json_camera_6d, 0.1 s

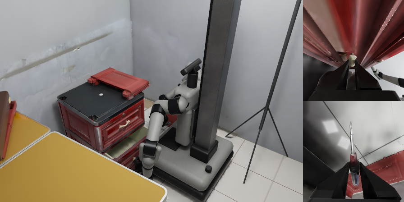R 87 192 2171, -1 85 53, -32 -51 80, 27. L -97 391 1820, -31 -54 78, 1 -82 -57, 14. Camera 1483, 0 -83 -56
{"right": {"position": [0.087, 0.192, 2.171], "rotation": [-0.946, 0.166, -0.277, -0.323, -0.507, 0.799], "gripper": 0.027}, "left": {"position": [-0.097, 0.391, 1.820], "rotation": [-0.951, 0.171, -0.257, 0.006, -0.822, -0.570], "gripper": 0.014}}

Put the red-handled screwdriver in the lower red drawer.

{"right": {"position": [0.090, 0.192, 2.171], "rotation": [-0.949, 0.173, -0.264, -0.316, -0.508, 0.801], "gripper": 0.000}, "left": {"position": [-0.097, 0.391, 1.820], "rotation": [-0.951, 0.171, -0.256, 0.006, -0.821, -0.570], "gripper": 0.000}}
